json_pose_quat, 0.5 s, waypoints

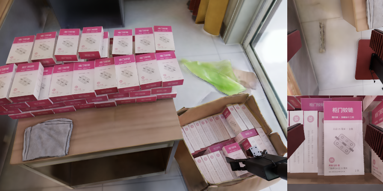R 470 -349 256, 42 15 -89, 34 -94 0, 81. L 372 464 682, 1 -1 -100, 0 -100 1, 86. Camera 221 -10 1075, 54 5 -84, 6 -100 -3
{"right": {"position": [0.470, -0.349, 0.256], "rotation": [0.040, -0.958, -0.168, -0.227], "gripper": 0.081}, "left": {"position": [0.372, 0.464, 0.682], "rotation": [0.006, 1.000, 0.000, 0.007], "gripper": 0.086}}

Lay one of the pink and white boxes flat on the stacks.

{"right": {"position": [0.474, -0.363, 0.237], "rotation": [0.042, -0.957, -0.175, -0.226], "gripper": 0.080}, "left": {"rotation": [0.006, 1.000, -0.001, 0.007]}}
